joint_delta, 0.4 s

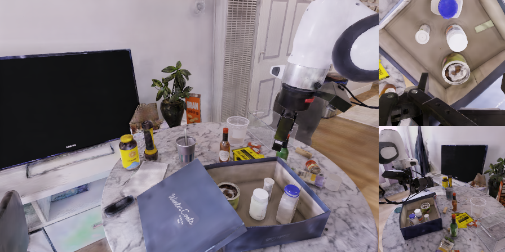R joints 4 -15 9 -151 4 144 -5, 434 101 290, 11 3 -99, -25 97 0, 88. Camera 265 607 583, 65 -62 -44, -70 -72 -2

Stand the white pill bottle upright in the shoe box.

R495502508507502494500499
